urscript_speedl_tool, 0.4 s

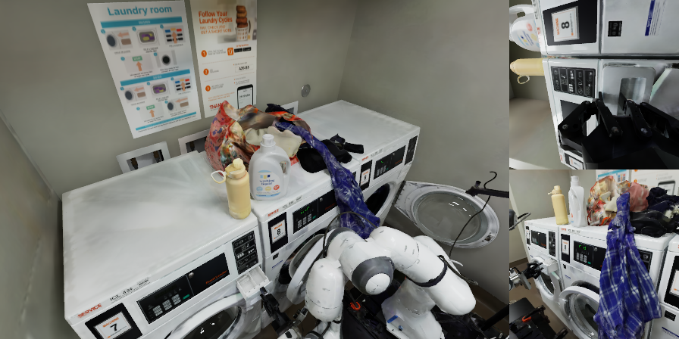R 34 1029 503, -55 -16 82, -9 99 13, 37. Camera 752, 0 60 80, 100 0 0

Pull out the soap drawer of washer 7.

speedl(in_tool([0.000, -0.004, -0.028, 0.00, 0.00, 0.00]), a=5)
rq_move(255)
